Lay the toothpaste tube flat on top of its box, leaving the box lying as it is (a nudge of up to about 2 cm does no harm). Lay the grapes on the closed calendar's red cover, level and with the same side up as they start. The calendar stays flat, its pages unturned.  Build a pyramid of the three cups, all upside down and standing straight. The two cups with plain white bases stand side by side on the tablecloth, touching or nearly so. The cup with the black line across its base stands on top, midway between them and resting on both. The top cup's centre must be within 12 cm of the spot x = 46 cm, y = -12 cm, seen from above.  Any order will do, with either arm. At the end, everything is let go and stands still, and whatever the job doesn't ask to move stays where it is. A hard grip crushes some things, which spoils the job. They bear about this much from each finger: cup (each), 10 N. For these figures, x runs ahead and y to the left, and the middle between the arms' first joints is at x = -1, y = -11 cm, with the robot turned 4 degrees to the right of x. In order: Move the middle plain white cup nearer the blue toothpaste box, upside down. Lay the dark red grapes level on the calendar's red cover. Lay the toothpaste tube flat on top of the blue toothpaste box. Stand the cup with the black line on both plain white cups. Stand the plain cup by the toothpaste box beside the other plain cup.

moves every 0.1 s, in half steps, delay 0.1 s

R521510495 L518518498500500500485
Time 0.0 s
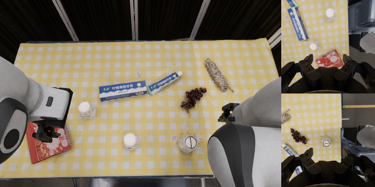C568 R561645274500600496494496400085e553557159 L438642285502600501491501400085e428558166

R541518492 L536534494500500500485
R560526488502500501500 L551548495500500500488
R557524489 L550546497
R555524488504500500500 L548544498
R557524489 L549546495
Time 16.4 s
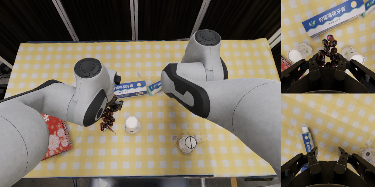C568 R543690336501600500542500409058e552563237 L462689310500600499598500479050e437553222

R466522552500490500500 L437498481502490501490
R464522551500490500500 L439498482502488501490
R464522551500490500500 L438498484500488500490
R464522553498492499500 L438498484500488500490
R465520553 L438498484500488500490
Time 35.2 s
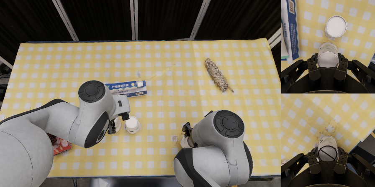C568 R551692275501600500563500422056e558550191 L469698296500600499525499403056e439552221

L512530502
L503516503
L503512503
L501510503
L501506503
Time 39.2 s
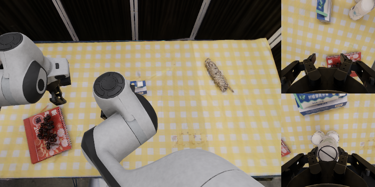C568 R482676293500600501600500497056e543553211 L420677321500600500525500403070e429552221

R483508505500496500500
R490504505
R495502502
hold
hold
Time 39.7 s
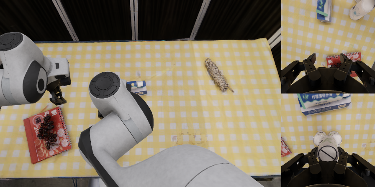C568 R480677294500600501600500499056e541554213 L420677321500600500525500403070e429552221

hold
R497510509
R495520519
R497526520
R500522513
R501512503
R500510500
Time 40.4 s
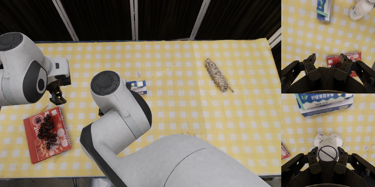C568 R480681297500600500600500499056e540555217 L420677321500600500525500403070e429552221

R500510500
R499506502
hold
R499502502
R500502500500500500514
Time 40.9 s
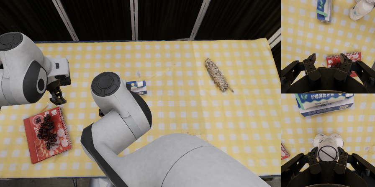C568 R480682297500600501600500499056e539555217 L420677321500600500525500403070e429552221

R500500500500500500514
R500488500500500500511
R500474500
R500458500
R501452498
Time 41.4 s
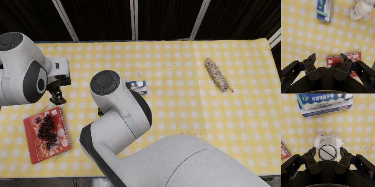C568 R480678297501600501600499499070e541554215 L420677321500600500525500403070e429552221

R499452497
R500452496
R499450497
R501448498
R501470498
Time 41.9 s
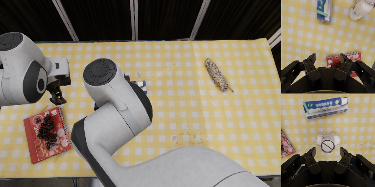C568 R480664297501600501600499499070e543552210 L420677321500600500525500403070e429552221

R501492498
R499508497
R498504499
hold
hold
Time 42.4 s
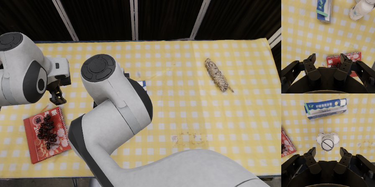C568 R480664297501600501600499499070e544552209 L420677321500600500525500403070e429552221

hold
hold
hold
hold
hold
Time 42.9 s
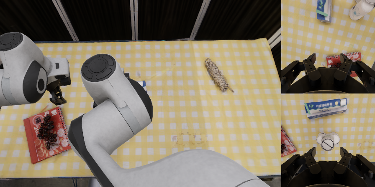C568 R480664297500600500600500499070e544552209 L420677321500600500525500403070e429552221

hold
hold
hold
hold
hold
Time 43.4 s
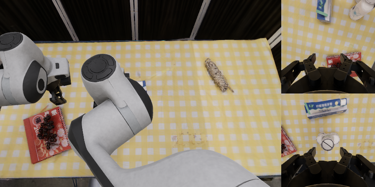C568 R480664297500600500600500499070e544552208 L420677321500600500525500403070e429552221

done
